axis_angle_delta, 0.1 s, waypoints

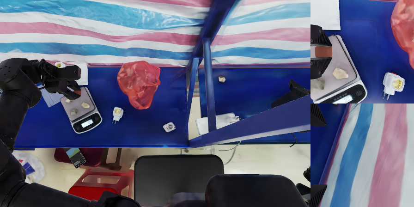R 484 -440 158, 75 32 -58, 38 -92 -2, 108. L 428 505 89, 1 -13 -99, -100 -3 -1, 22. Camera 172 155 951, 23 0 -97, 0 -100 0

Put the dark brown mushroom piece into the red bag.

left position: 0.4 -1.2 0.4; rotation: -0.04 0.91 -0.40 0.3; gripper: 1.9
